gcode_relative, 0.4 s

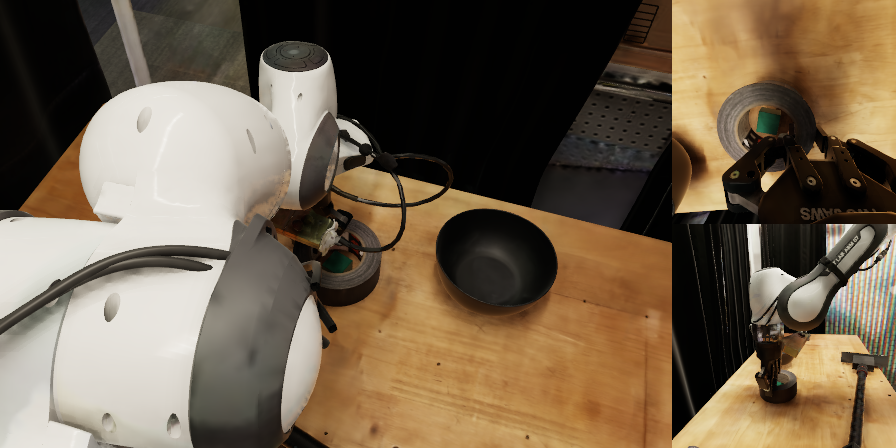R 580 121 42, 0 0 -100, 7 100 0, 28. Camera 62 -139 834, 56 23 -79, 38 -92 0

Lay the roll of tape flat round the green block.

G91 G1 X-0.2 Y0.3 Z0.7 A0.0 B0.0 C0.0 S4.4
